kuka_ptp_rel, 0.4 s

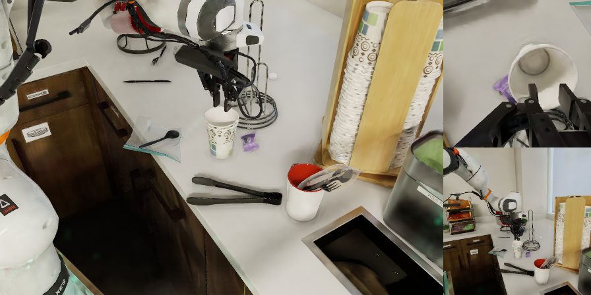R joints 0 13 7 -121 -1 135 1, 570 69 160, 0 1 -100, -12 99 1, 30. Camera -74 -494 768, 56 50 -66, 66 -75 0

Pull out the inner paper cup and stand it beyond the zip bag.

PTP_REL {A1 0.05, A2 1.19, A3 -0.12, A4 -0.35, A5 -0.22, A6 1.54, A7 0.10}
GRIP(29.7)
